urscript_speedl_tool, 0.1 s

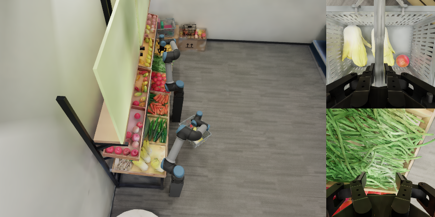R 5 2174 2516, 4 99 -13, 98 -1 22, 54. L 459 2403 1378, 0 100 0, -57 0 82, 17. Camera 2679, 1 83 57, 100 -1 0

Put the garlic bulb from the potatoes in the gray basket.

speedl(in_tool([0.277, 0.038, 0.127, 0.08, 0.01, 0.48]), a=5) # right
rq_move(92) # right
speedl(in_tool([0.000, 0.000, 0.000, 0.00, 0.00, 0.00]), a=5) # left
rq_move(254) # left
